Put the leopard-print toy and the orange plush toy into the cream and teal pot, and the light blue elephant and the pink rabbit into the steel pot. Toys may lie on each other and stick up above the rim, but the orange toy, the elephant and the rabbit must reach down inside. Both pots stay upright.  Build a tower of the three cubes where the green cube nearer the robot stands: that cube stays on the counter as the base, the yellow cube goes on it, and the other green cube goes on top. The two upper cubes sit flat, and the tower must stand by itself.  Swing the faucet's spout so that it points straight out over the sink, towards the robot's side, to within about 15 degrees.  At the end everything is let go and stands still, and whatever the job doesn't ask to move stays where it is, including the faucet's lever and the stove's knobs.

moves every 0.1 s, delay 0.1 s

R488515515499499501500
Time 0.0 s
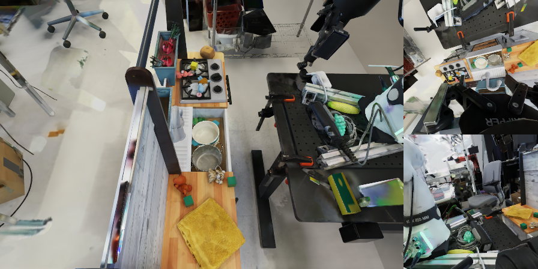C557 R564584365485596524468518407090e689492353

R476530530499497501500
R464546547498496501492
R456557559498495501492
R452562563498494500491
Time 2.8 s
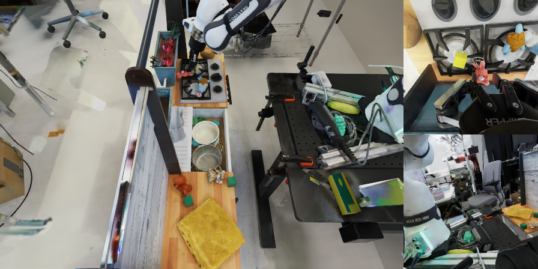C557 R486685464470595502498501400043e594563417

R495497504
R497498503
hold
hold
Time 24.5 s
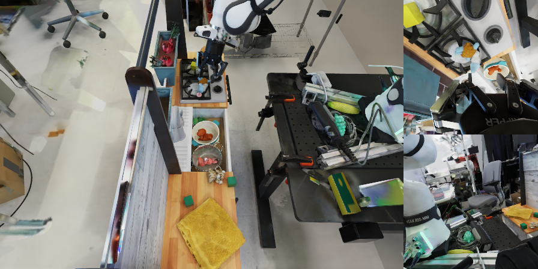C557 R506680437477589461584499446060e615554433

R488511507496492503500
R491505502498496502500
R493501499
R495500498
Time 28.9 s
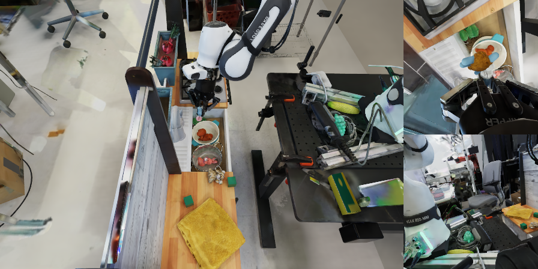C557 R501687392488596476591501458018e592545410

R520501411518497491490
R519511417517497492490
R518522423515497493490
R517542448512498494490
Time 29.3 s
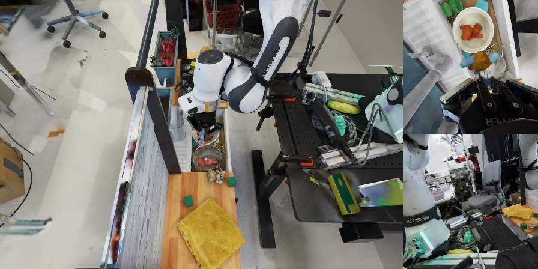C557 R503687365495600491592501461018e581538387

R515558470508499495490
R510571491505500496490
R507580501502500497490
R504577502
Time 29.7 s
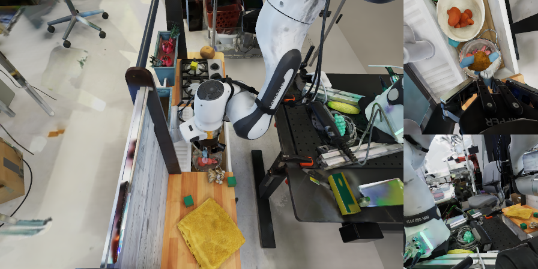C557 R506697354499600500593501462018e577544372

R503570499
R502551495
R502534493
R502522492
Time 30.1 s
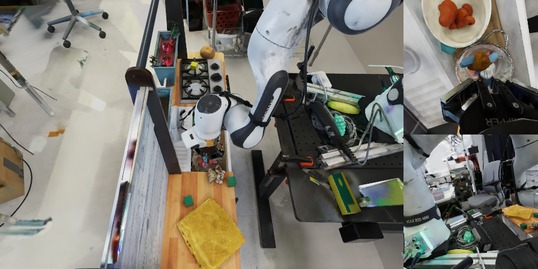C557 R506713356500600499592500461018e574556372

R504516493
R506515493
R509516494
R509515494
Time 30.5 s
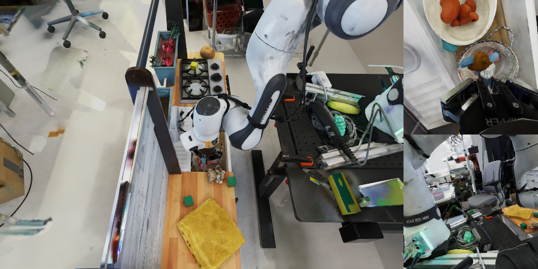C557 R505714355499600500592501462018e574559372

R507511495
R503506496
hold
R499497500
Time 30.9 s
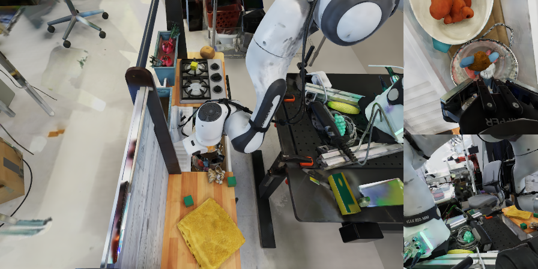C557 R507718354500600500593500463018e573562372

R500496501
R501497502
R502498502
R503498501
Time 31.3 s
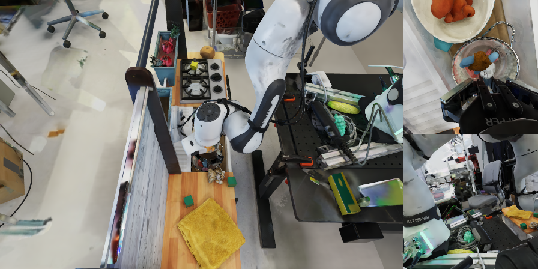C557 R506718354500600500593500462018e573562372

R502498500
R502498499
R502498499
R502498500
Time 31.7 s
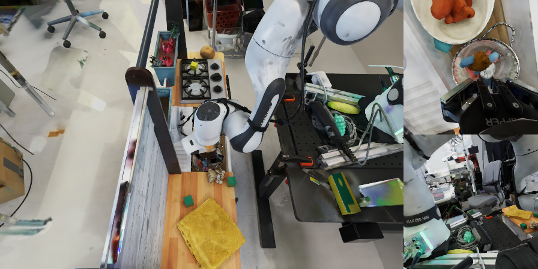C557 R506717354500600500592499462018e574562373

R502498501
R502498501
R502498501
R502498501
R502498501
R501498501
hold
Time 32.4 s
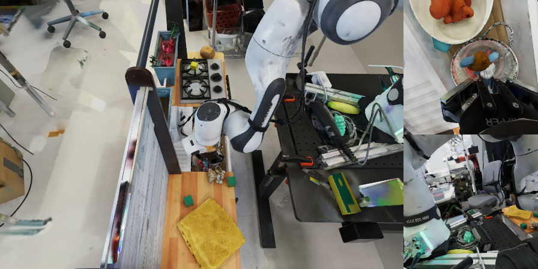C557 R507717354501600500592499462018e574562373

hold
hold
hold
hold
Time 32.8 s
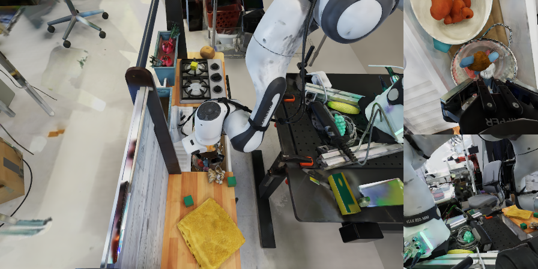C557 R507717354501600500592499462018e574561373

hold
R499501500500500501527
R499500500500500501527
R499500500500500501526
R499499500500500501517
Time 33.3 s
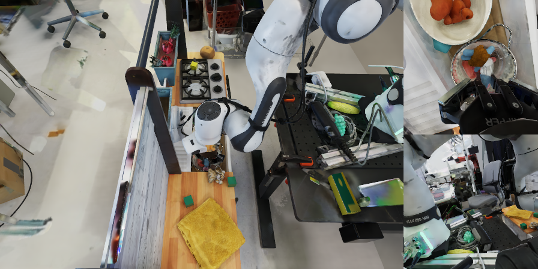C557 R507717354501600500592499462031e574561373

R499485499500500501508
R499470499
R499446499
R501427499
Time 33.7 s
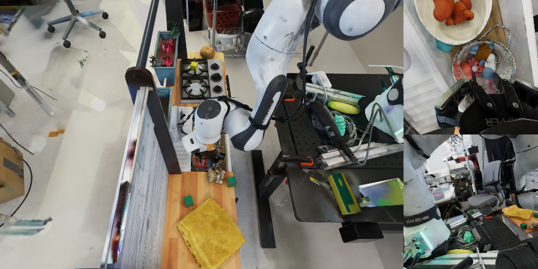C557 R506714354500600500593500462044e574557373

R506418492499511500507
R512417485498521499507
R518437477497534499513
R521457471496541499508
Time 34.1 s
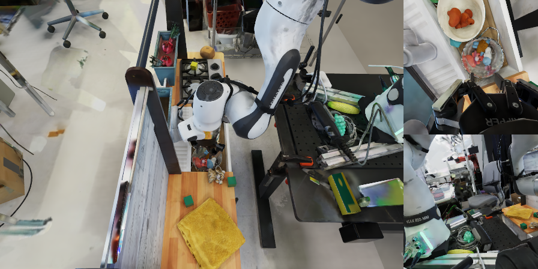C557 R504693353497600500589502454052e577541373

R522478467496546500511
R518492466496548501505
R513502467497549503505
R510507468498549504500
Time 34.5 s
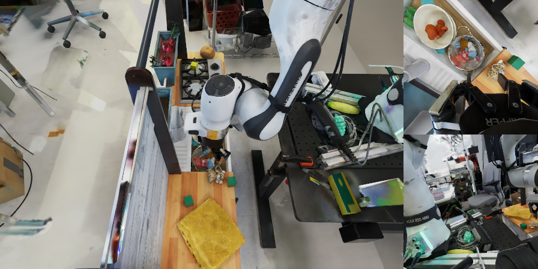C557 R510685344497600497561499421065e581531366

R507509471499546504500
R505510473499543504500
R502509478499535504500
R500508483500528504500
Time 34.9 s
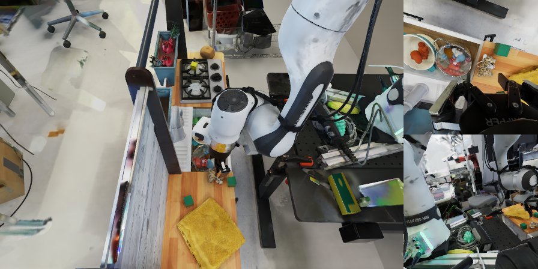C557 R514687336493600498523500403066e581531355

R497507490500518503500
R496506495500512502500
R495506497499507502500
R494506498499505502500
